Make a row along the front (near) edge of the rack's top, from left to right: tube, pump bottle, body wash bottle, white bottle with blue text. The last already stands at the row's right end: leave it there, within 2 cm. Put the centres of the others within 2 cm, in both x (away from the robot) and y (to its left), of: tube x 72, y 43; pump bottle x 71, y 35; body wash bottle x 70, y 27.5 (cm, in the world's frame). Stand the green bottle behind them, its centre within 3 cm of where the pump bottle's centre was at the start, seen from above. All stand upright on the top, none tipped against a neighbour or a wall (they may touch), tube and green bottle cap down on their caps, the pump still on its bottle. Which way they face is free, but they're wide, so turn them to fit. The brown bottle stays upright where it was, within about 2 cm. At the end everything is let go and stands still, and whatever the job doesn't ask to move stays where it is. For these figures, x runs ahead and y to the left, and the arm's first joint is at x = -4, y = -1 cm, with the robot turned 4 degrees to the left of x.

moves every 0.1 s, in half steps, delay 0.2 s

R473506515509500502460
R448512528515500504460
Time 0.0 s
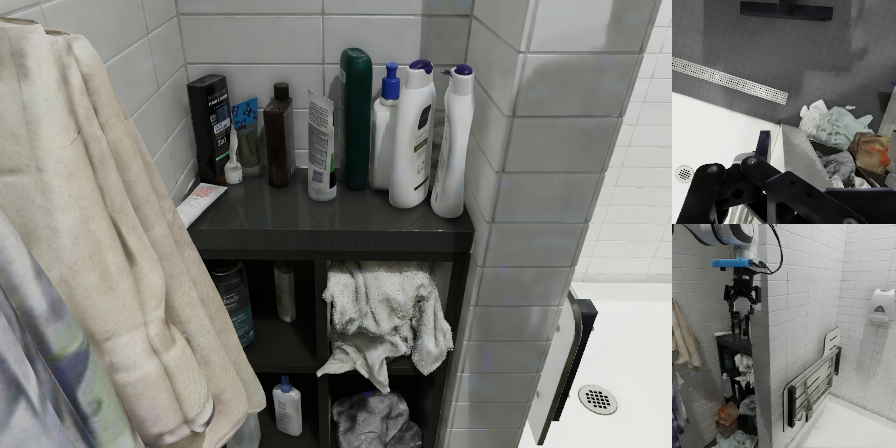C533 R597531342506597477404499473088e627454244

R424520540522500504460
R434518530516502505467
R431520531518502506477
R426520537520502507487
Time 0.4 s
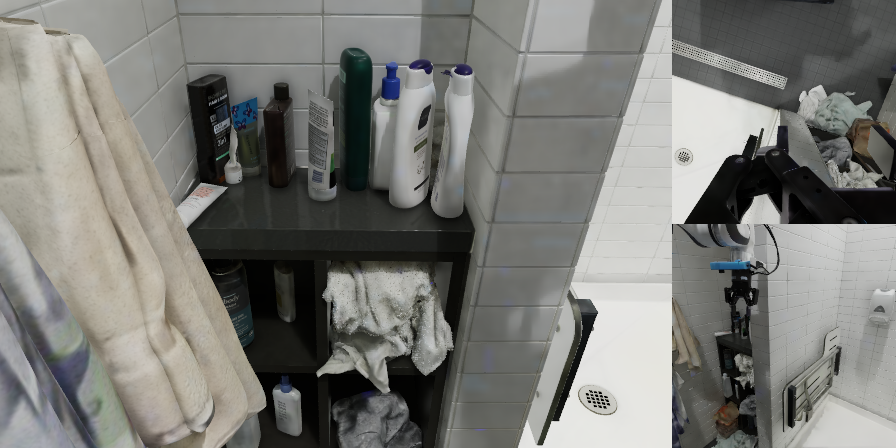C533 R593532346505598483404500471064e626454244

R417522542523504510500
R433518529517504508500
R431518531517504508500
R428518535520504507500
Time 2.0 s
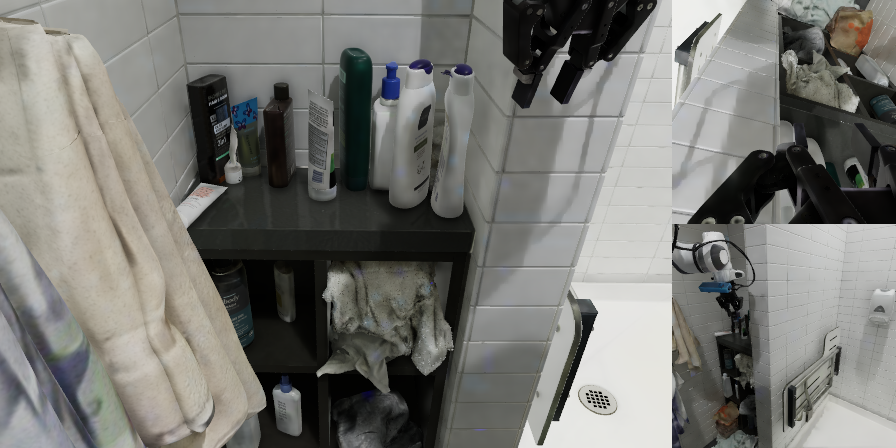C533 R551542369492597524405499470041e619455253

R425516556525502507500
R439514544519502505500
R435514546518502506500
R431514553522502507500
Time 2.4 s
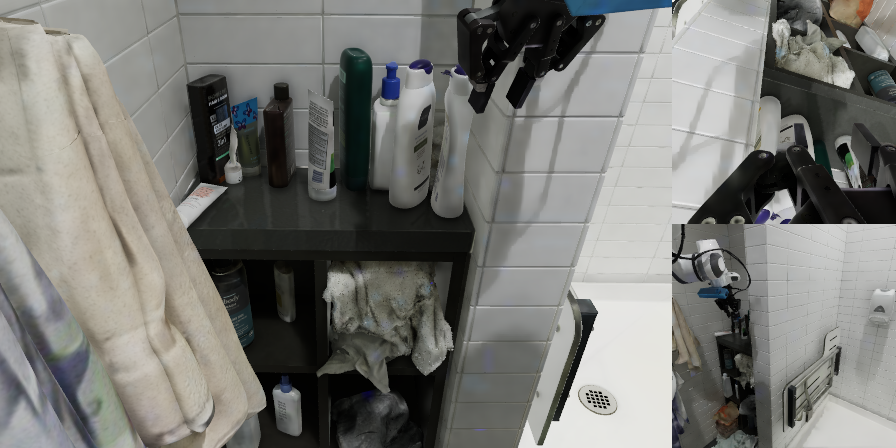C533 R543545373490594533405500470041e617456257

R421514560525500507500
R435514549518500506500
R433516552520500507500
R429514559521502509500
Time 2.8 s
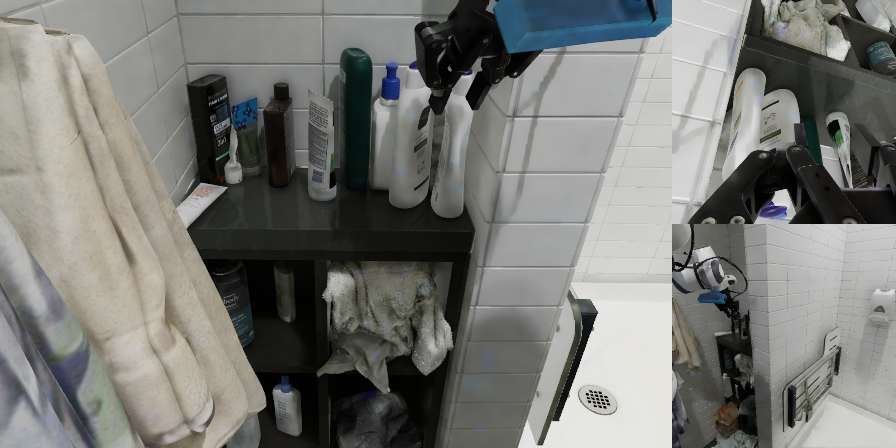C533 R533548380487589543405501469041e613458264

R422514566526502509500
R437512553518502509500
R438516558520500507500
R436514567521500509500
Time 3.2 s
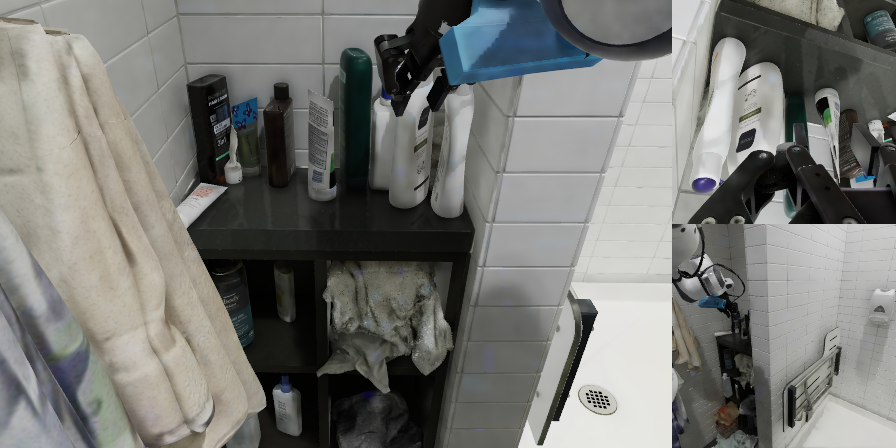C533 R523550387484584552405501469041e610461271

R429516577526500509500
R444514560520502507500
R442516566521502509500
R441514573523500510500
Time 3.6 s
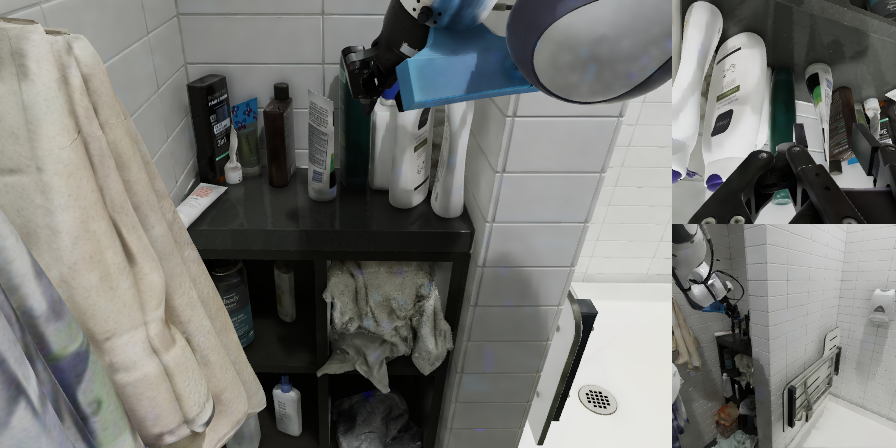C533 R515553394481577560405501469041e605466278

R440512578526500509500
R450512565520500507500
R455512562518500506500
R462508556515500507500
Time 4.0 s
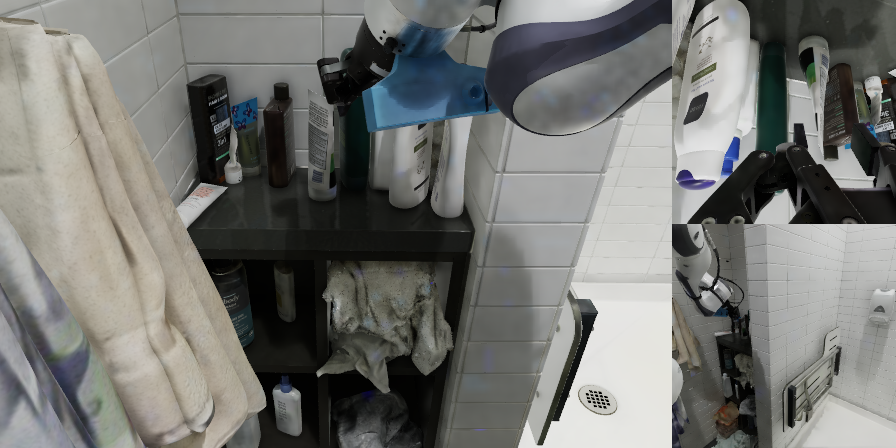C533 R508555403478570568405500469041e599471284

R467504553515498507500
R474502548514498505500
R477502540514498505500
R479500534512500504500
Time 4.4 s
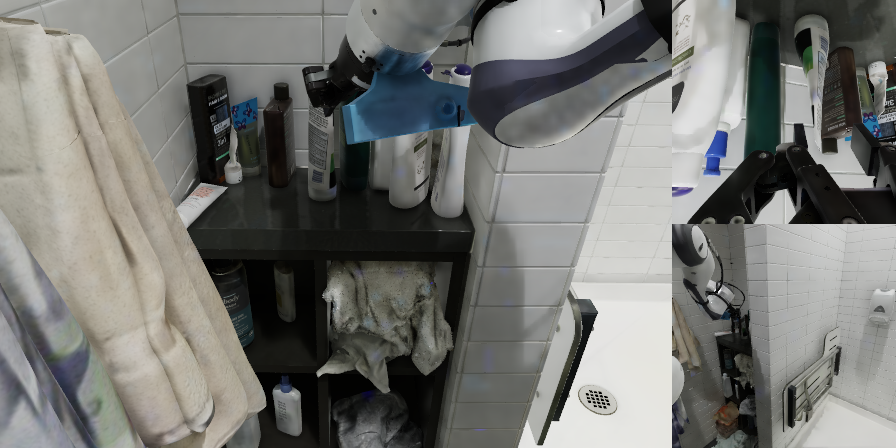C533 R504558409477565572405500469041e594477288

R480500530509500504500
R481498528509500504500
R482498527509498504500
R485498526508498503500
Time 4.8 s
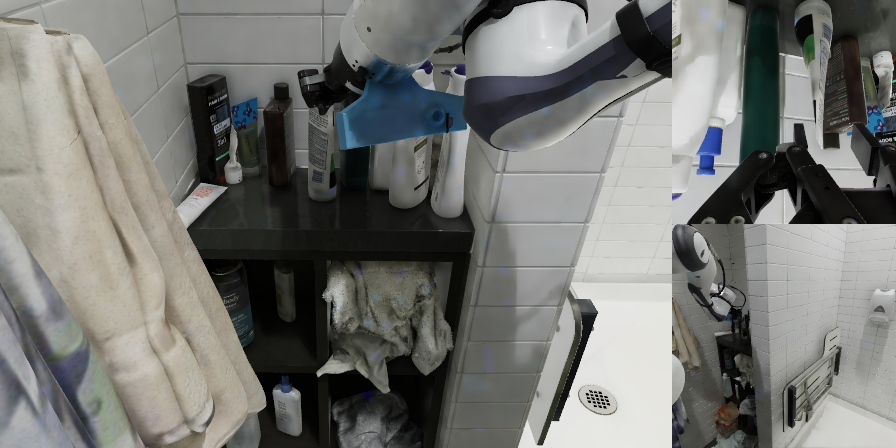C533 R503559413476563574405500469041e592480290

R487498520506498502500
R489498514506498502500
R490496510
R493496510
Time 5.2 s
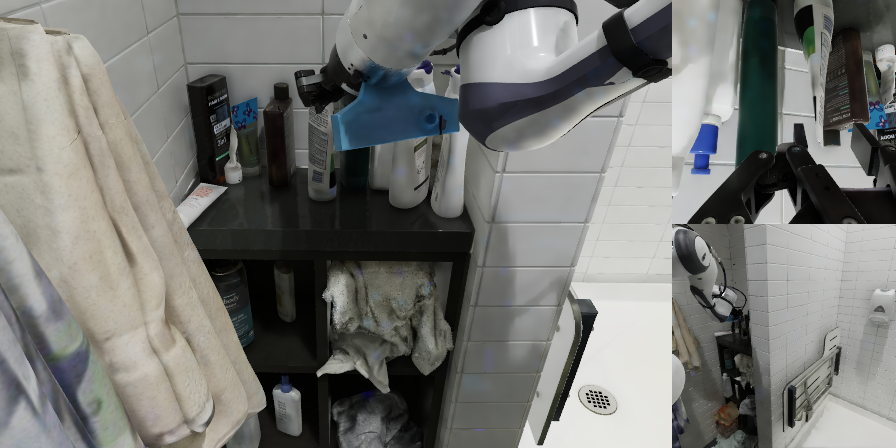C533 R501559416475561576405500469041e590482291

R494496508
R495496506
R495498506
R495498504
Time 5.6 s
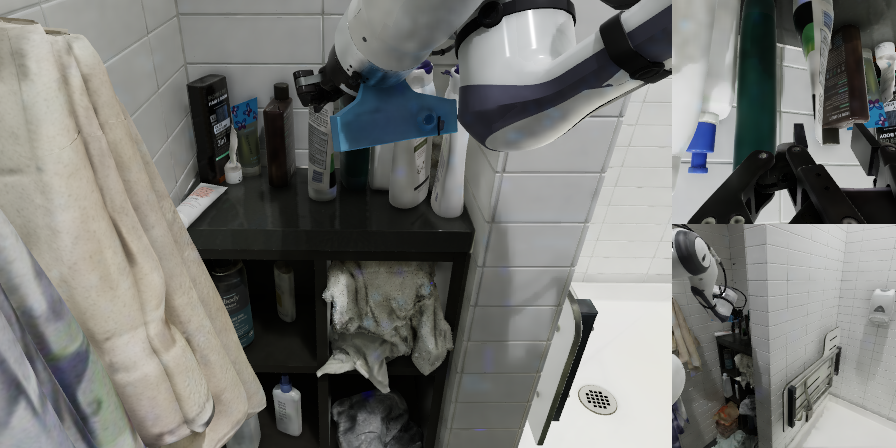C533 R501559416475560576405500468041e590483292

hold
hold
hold
hold
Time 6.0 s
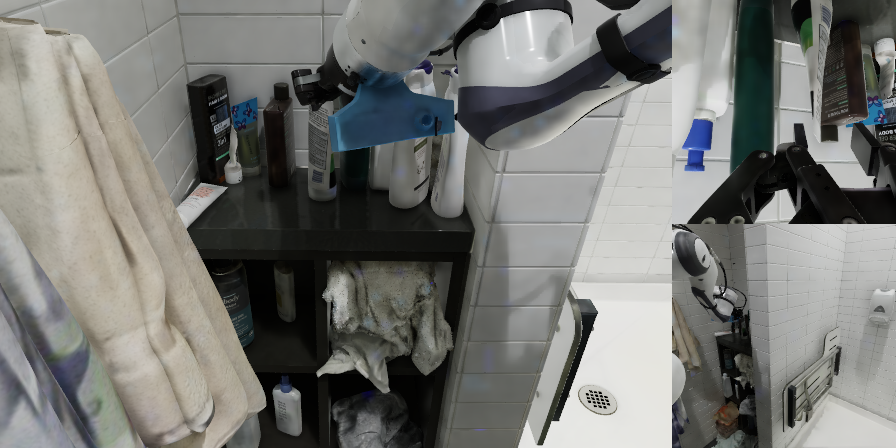C533 R500559417474559577405500468041e589483292

hold
R496518522498500499500
R488532541496498499500
R486538547
R483542552494498498500
R481538548494496498500
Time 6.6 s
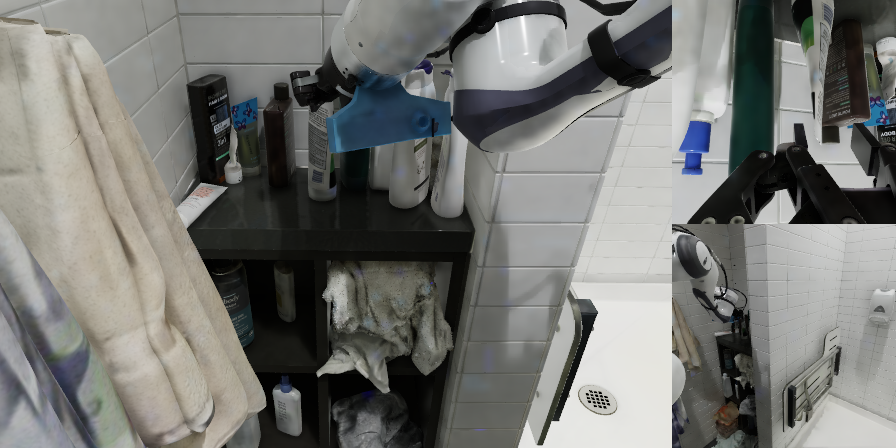C533 R500560419474559577405500468041e588485294

R482530544496496499500
R485522536
R490518530
R493510520
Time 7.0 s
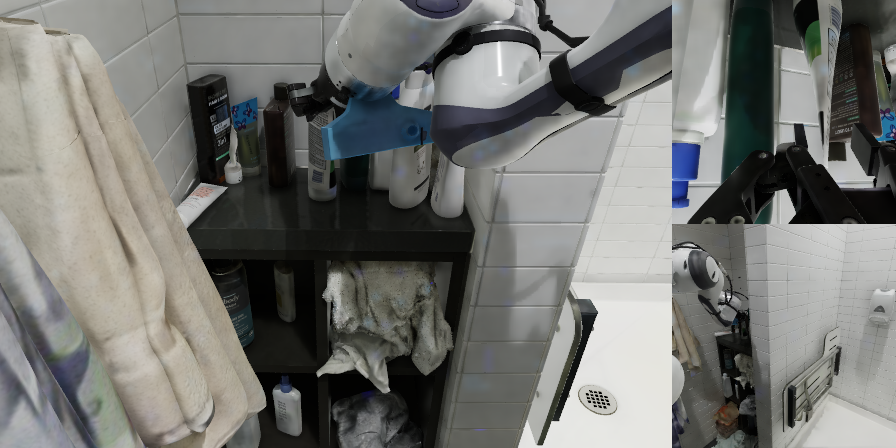C533 R498565425474560576405500467041e587492298

R495506514
R497502508
R499502504
R500502503494498498460
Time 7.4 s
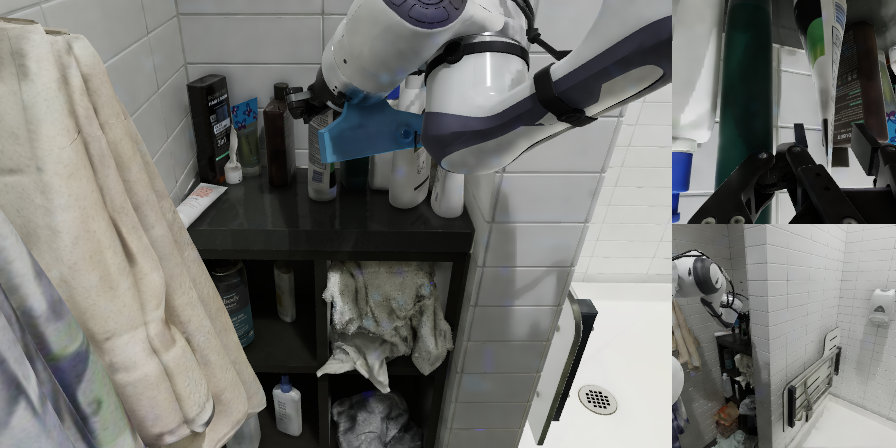C533 R496567428473559576406500467041e587496301

R503502502494500498460
R503502502495500496463
R506502502498500496473
R503502500499500494482
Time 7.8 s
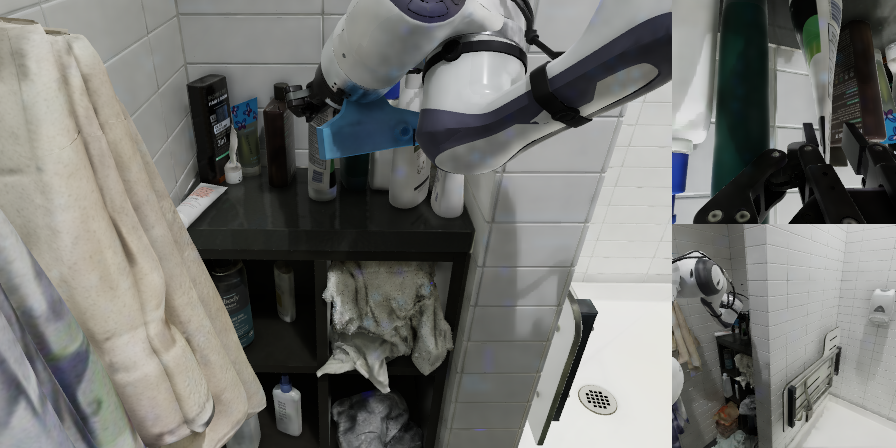C533 R496567428472560575406498466022e587497302

R501502498500500497491
R501502498500500497492
R503502500500500497493
hold
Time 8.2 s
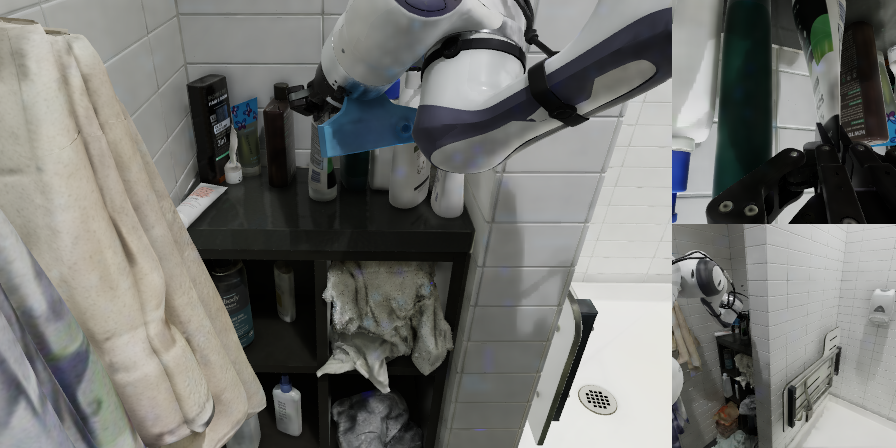C533 R496567428473561575406500466007e588497302

hold
hold
hold
R503486500
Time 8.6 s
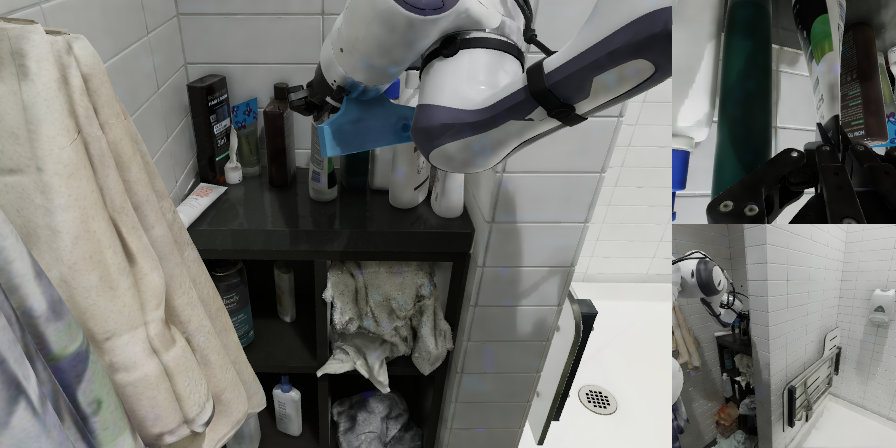C533 R496567428473561575406500466007e587497302

R503470500
R501472498
R500472497
R500472497
R500474497
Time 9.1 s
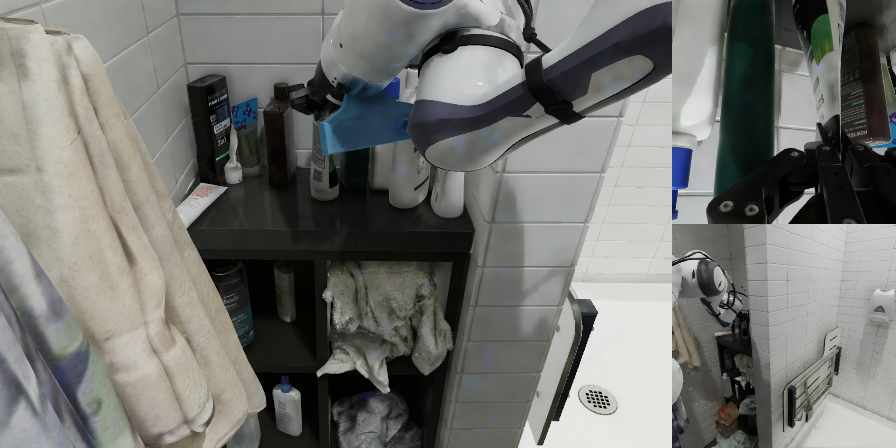C533 R496567429474562574406501466007e588497302

R500474497
R501476496
R501484496
R502494494
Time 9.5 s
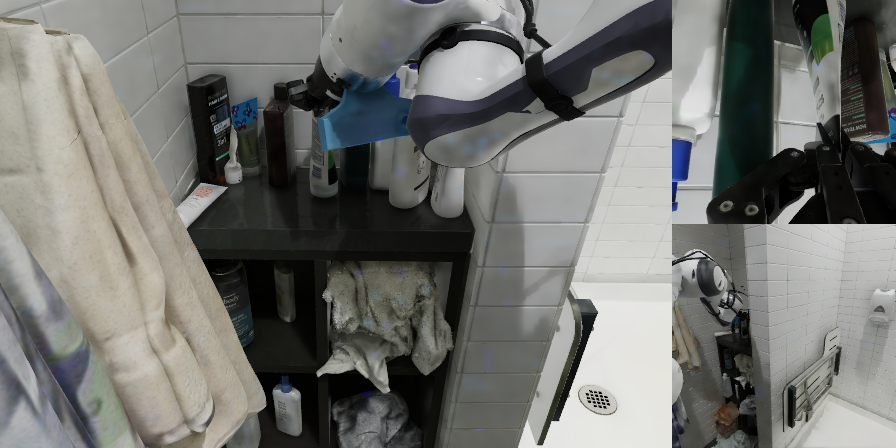C533 R496565429474561574406501466007e588496302

R504502495
R504506495
R504506495
R502502497
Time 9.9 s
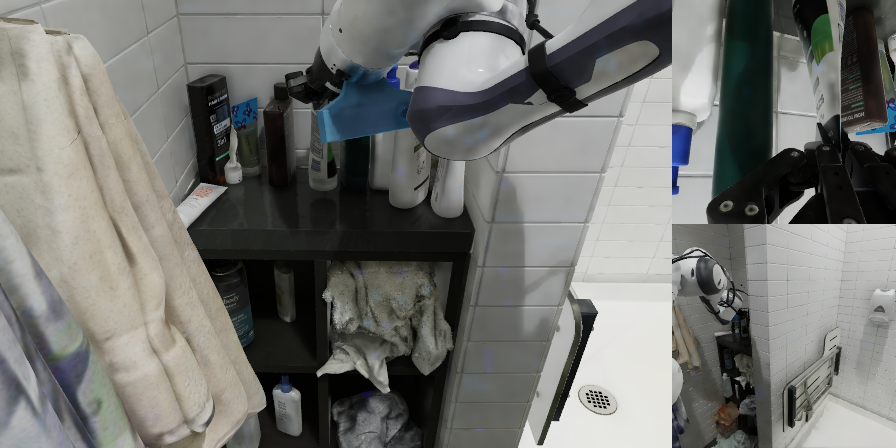C533 R496563429474561575406500466007e588495302

hold
hold
hold
hold
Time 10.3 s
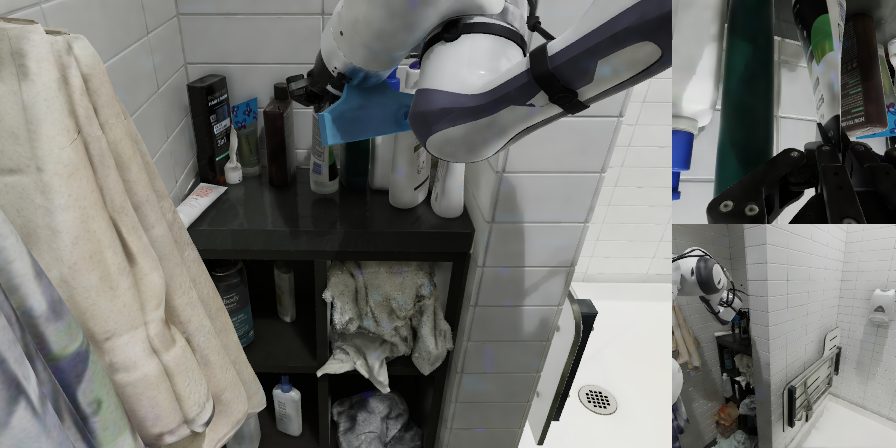C533 R496564428474561574406501466007e588495301

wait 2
R484502478502512501493
R470504460502522501493
R462502448502528501493
R460498447502528501493
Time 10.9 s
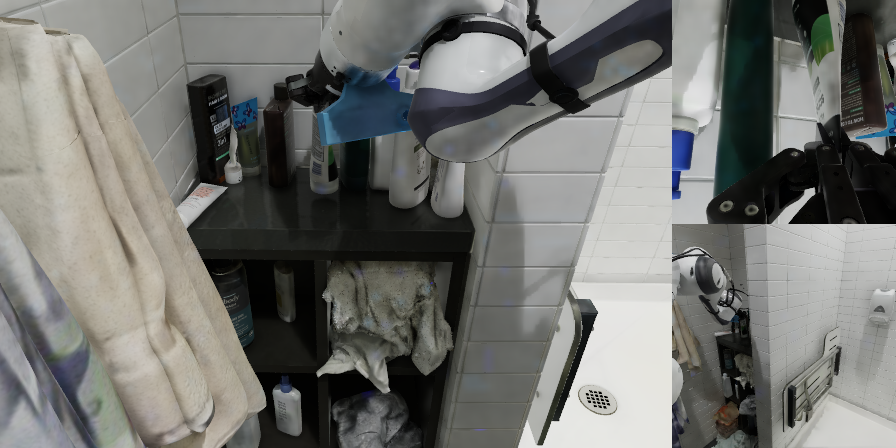C533 R496564427475562575405500468007e588494300

R470494457504524501493
R483494472506522502493
R492496484506520502493
R496496492506516502493
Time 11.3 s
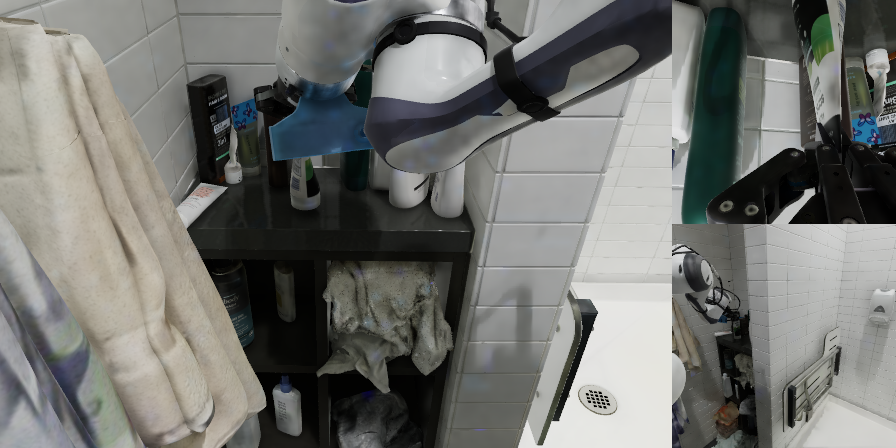C533 R489565418484563576402500479007e582493295

R495500496506512502493
R496502499506510502493
R494506501506508502493
R493510502509506502493
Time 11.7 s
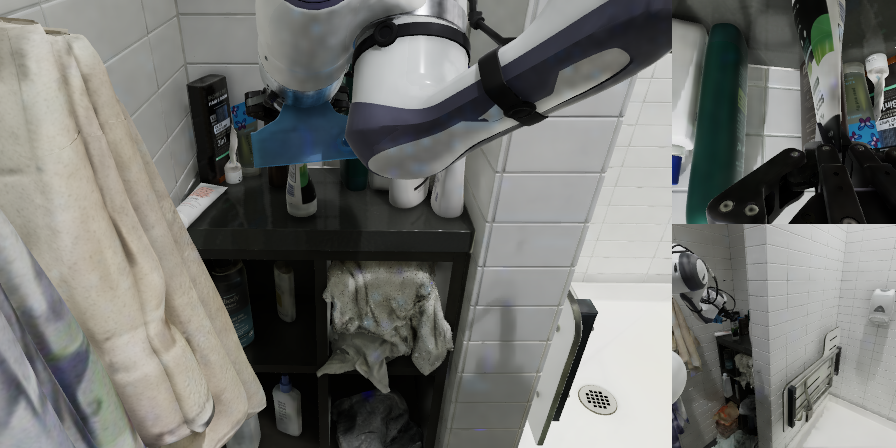C533 R488566415489564576401501486007e580493293

R492510504509506502493
R492508507509504502493
R491504508507504500493
R493504510506502502493
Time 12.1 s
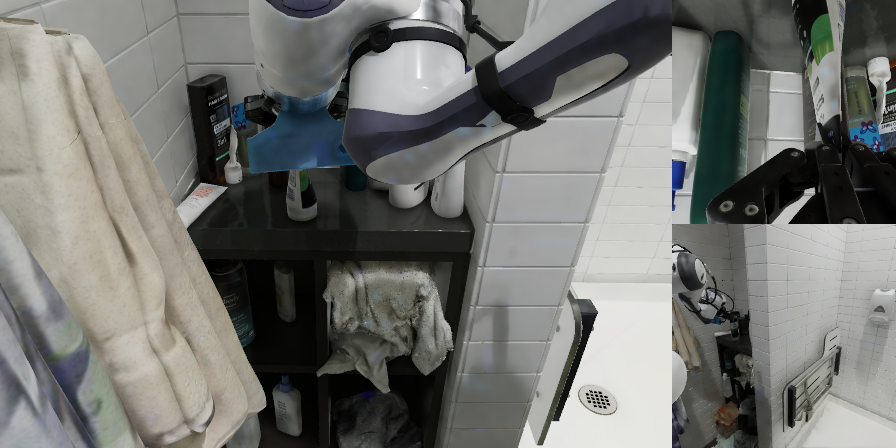C533 R489567415491564577401500488007e579493292

R493504510506502502493
R493504510506502502493
R491504508506502502493
R491504508
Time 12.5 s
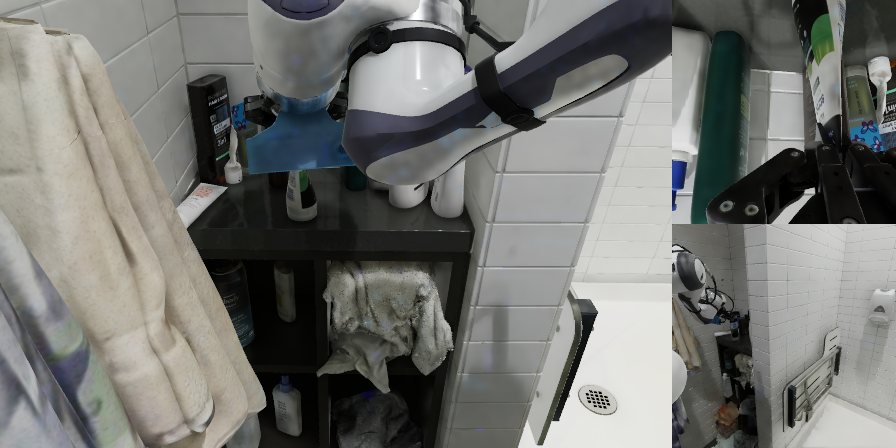C533 R489567415491563577401500489007e579493292

R490504507
R492504507
R495504504
R498504503
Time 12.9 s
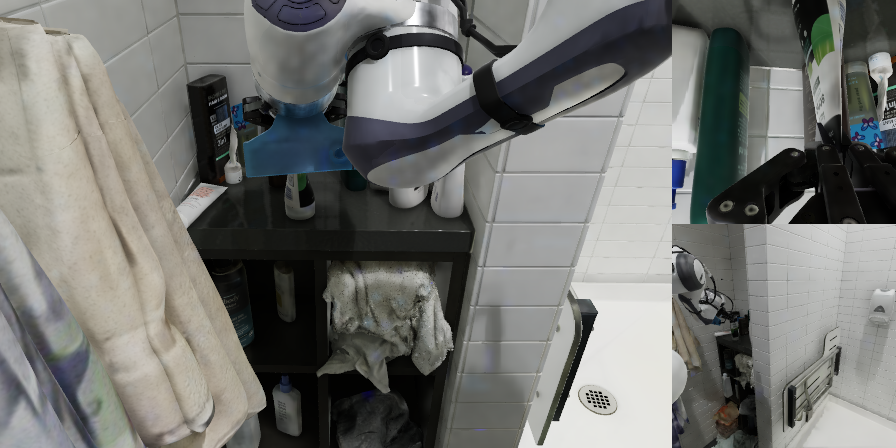C533 R488567415492562578401500489006e578494292

hold
hold
hold
R502502497
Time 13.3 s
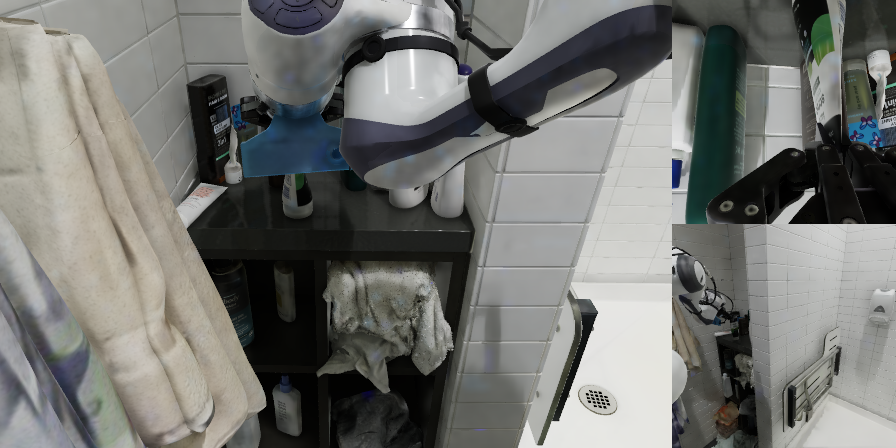C533 R487567416491561579401500489006e578495292

R502502497
R502502497
R502502497
R502502497
R502502497
R502502497500500500540
R502502497500500500540
R502502497500500500540
R500496500500500500540
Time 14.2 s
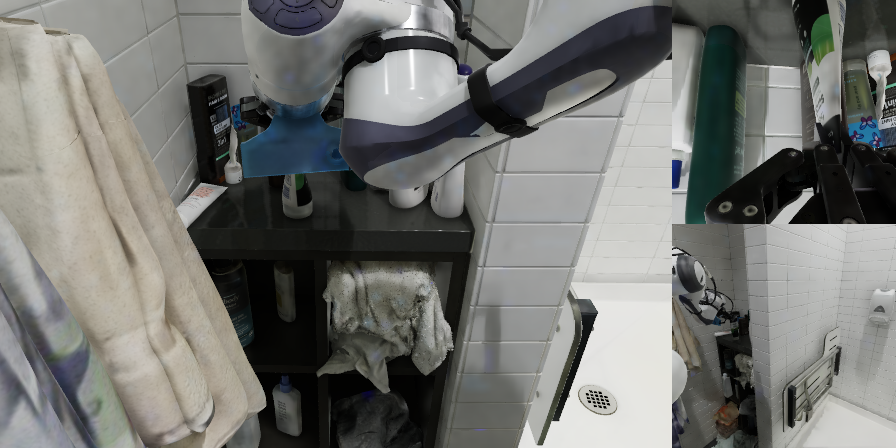C533 R487568416492561579401500489014e578495292

R500490500500500500531
R500490500502500501522
R500490500502500501513
R500490500
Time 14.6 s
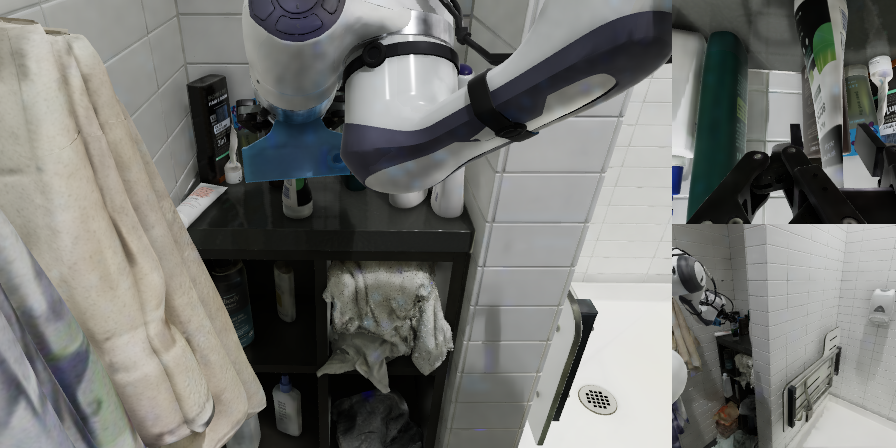C533 R488569415492562578401500489051e578495292

R500490500
R500492500
R500496500
hold
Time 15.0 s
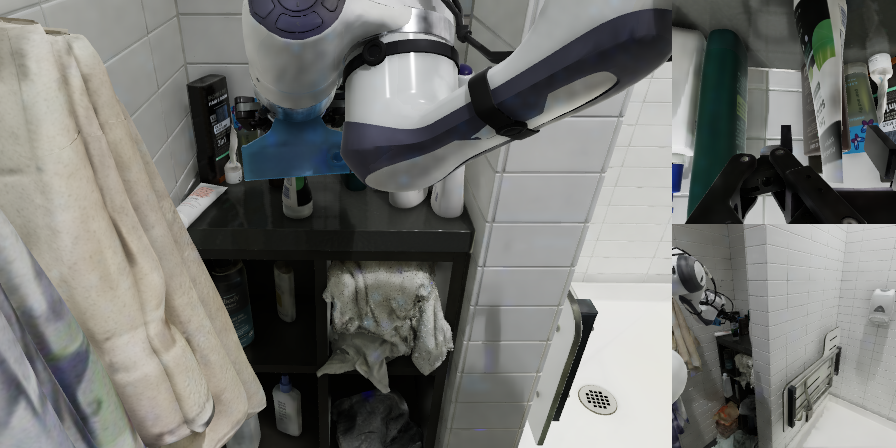C533 R488568416492561579401500490059e578495292

hold
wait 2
R508476503498500499500
R514450505496502499500
R533430516
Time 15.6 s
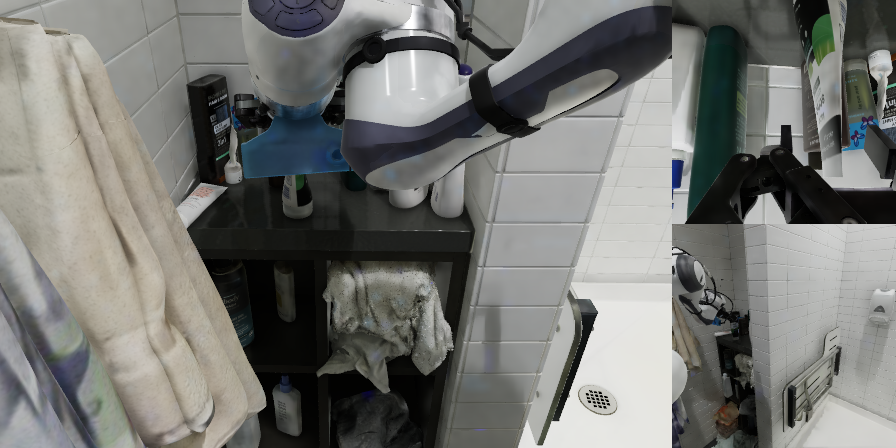C533 R488567416492561579401500490059e578494292

R551422522494504498500
R579424532491504496500
R598430537488504496500
R611434542486502495500
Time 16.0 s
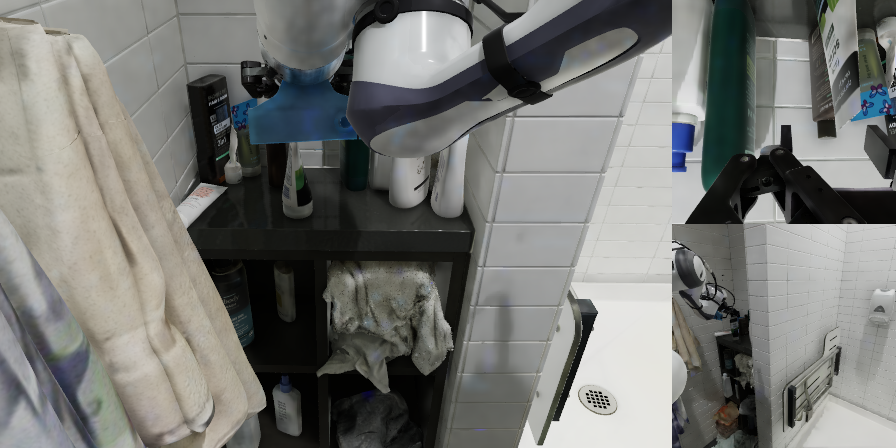C533 R491556420492559580400499491059e581491292

R617434541486502495500
R581458522487498497500
R542482502488496499500
R508504486490494500500
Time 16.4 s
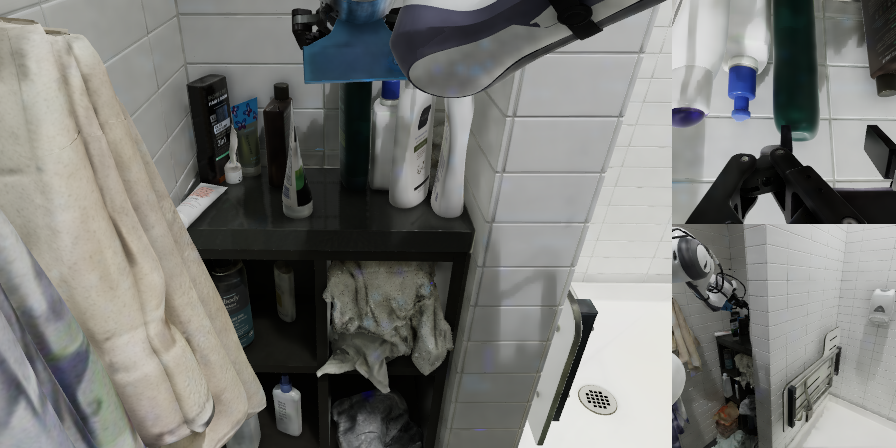C533 R508544429496560580400500495059e588485293

R492514481490494500500
R489514484490494500500
R493510490493494500500
R496504495496496499500
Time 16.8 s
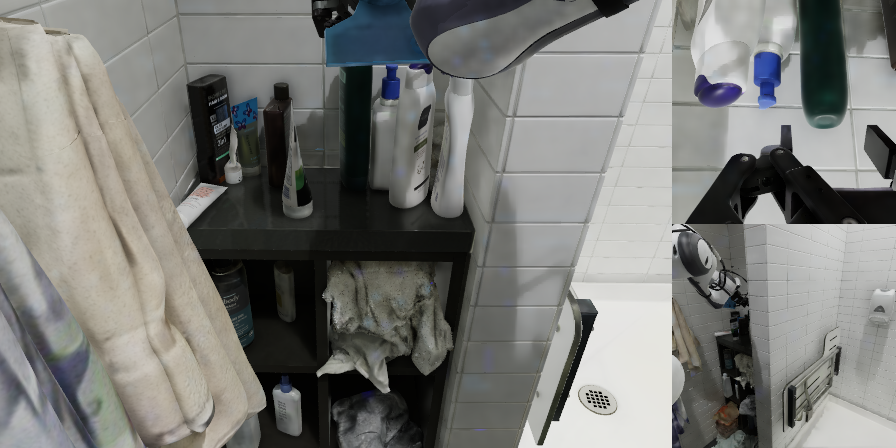C533 R512542429497561579400500496059e591483292

hold
hold
hold
hold
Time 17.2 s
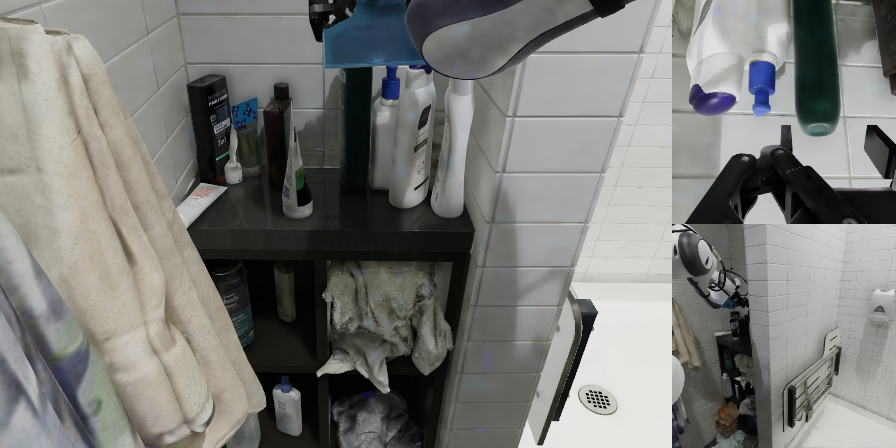C533 R511544428495563577400500494059e591483292

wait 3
R497518523
R497534540
R495540549
R489544560504498501500
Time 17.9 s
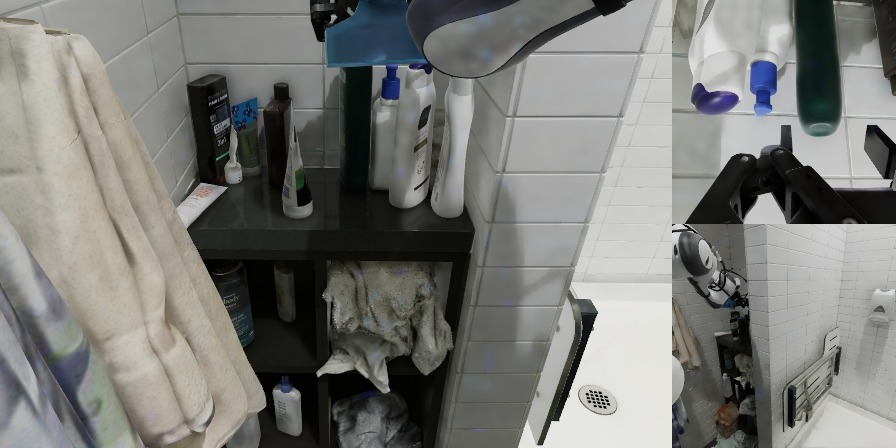C533 R511544428495564577400500494059e591482292

R484540561
R482534557
R481526551
R480518545
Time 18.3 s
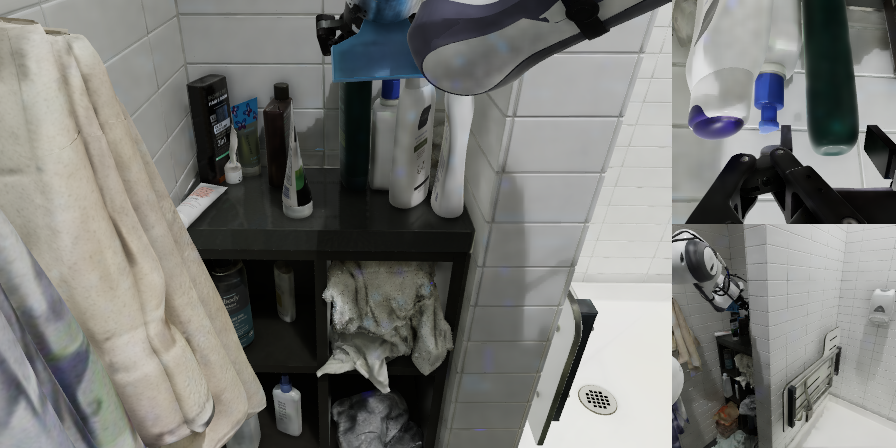C533 R513550433495564576400500493059e590487296

R482512537
R483506529
R485504523
R487504520
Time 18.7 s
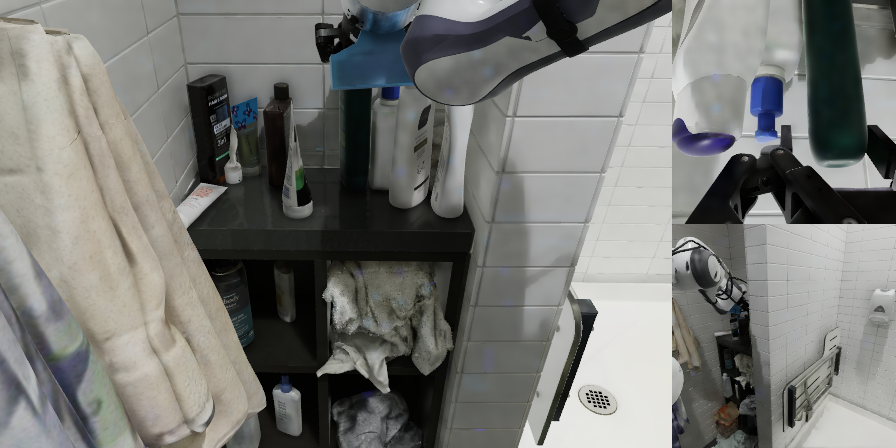C533 R512552437495564577400500493059e589491299

R488504519
R488506519
R489504517503500500460
R492500514503500500460
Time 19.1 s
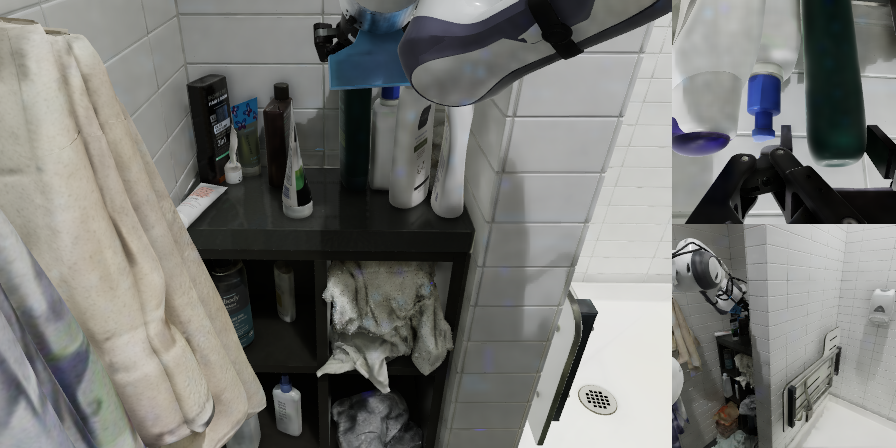C533 R512552437495564577400500493059e589492299

R496496509503500500460
R499494504502500501460
R502494501500502500460
R503494500500502500460
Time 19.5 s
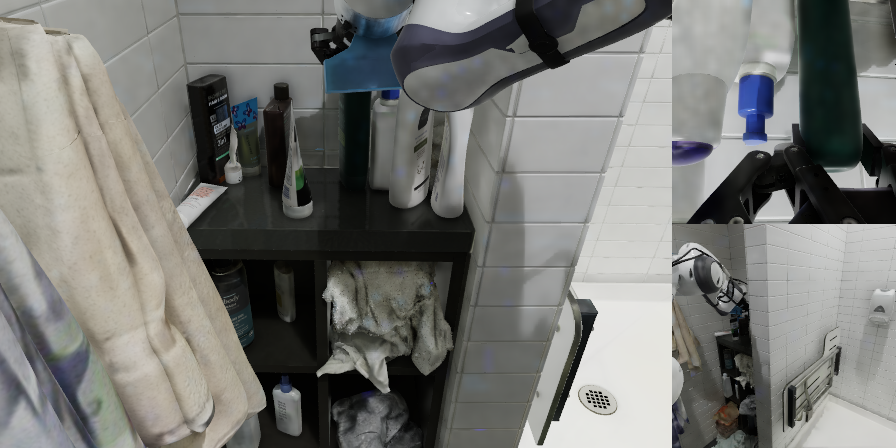C533 R510553439494563578400500492044e588495301

R504496498500502500460
R504496498
R504496498
R502496497
R502496497
R495480496
R490464497
R490466497
R494474495
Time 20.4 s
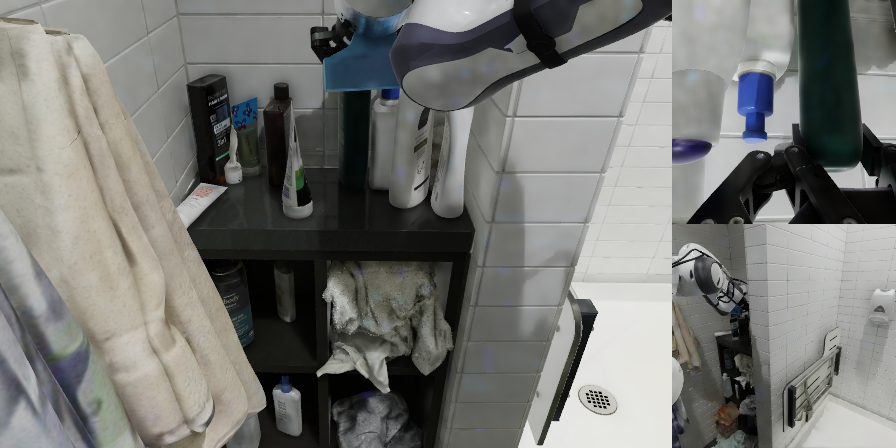C533 R510553440494563578400499493043e588495301

R496488495
R499496494
R500498493
R500496493
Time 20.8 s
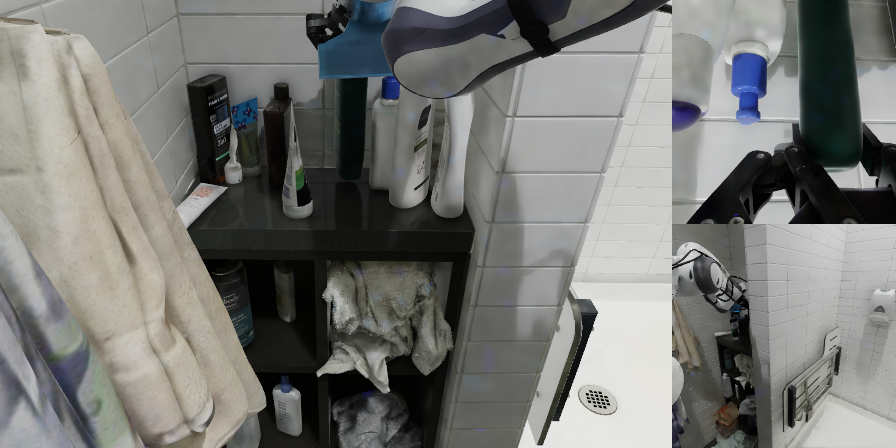C533 R509549440494562578400499493043e587495301

R499496494
R499496494
R501496496
R502496497
hold
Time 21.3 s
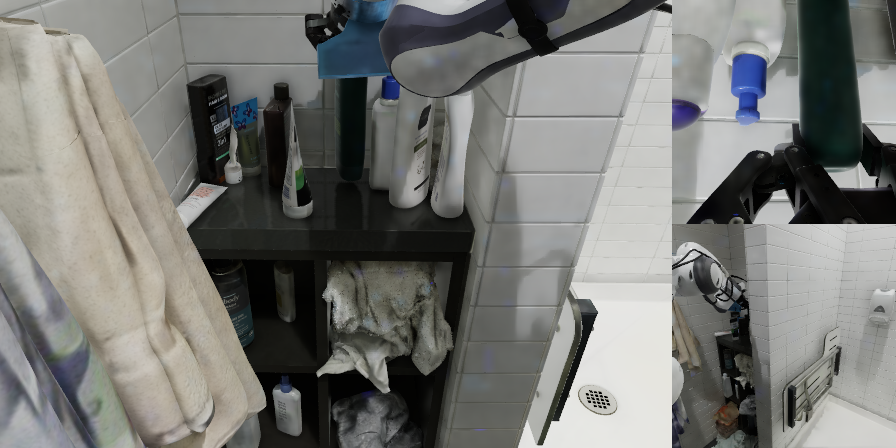C533 R508549440495563578400500493043e587495301

hold
hold
R503504500
R501504498
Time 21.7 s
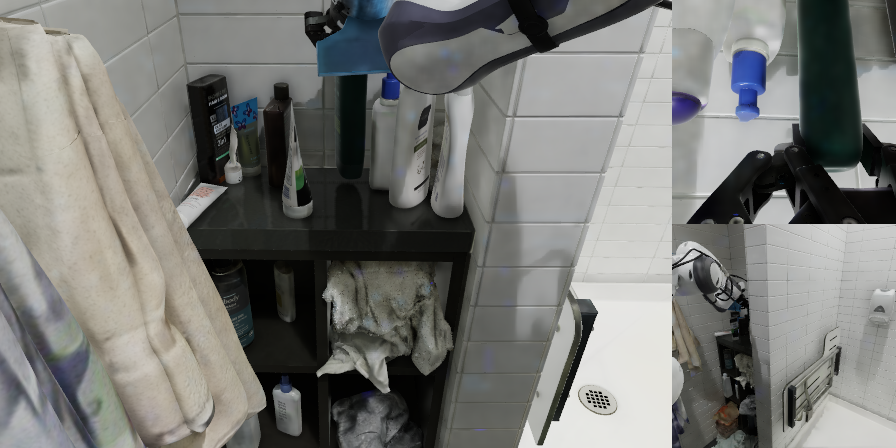C533 R509548439495563578400500493043e587495301

R501504498
R501504498
hold
hold
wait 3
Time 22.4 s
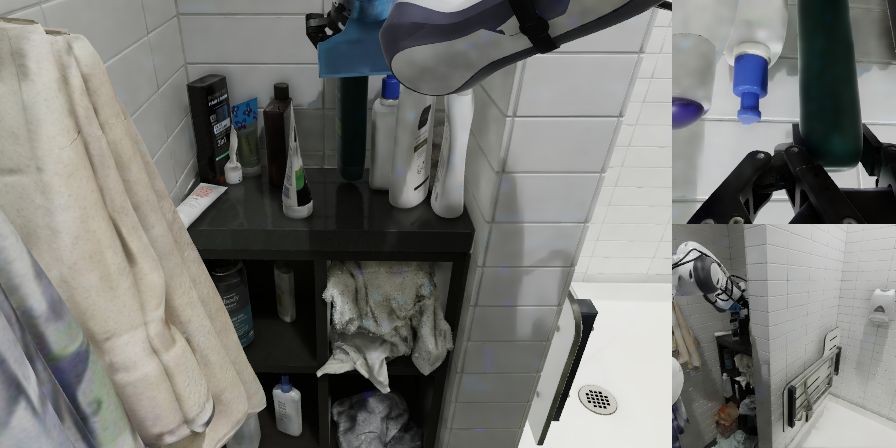C533 R509549439495563578400500494043e587495301

R476500492500494500490
R457502487500490500490
R445502486502486501490
R449502491502488501490
R452504496503490502490
R456504502503492502490
